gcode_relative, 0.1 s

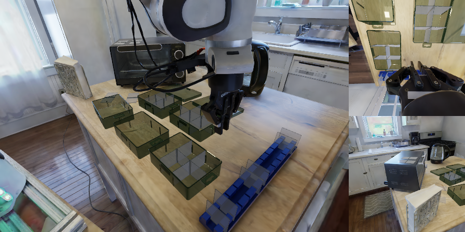R 393 -459 100, 1 -5 -100, 95 -32 2, 22. Camera 9 -560 384, 71 45 -54, 52 -85 -4

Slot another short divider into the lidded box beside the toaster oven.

G91 G1 X-3.9 Y-7.9 Z-0.3 A0.0 B0.0 C0.0 S21.9
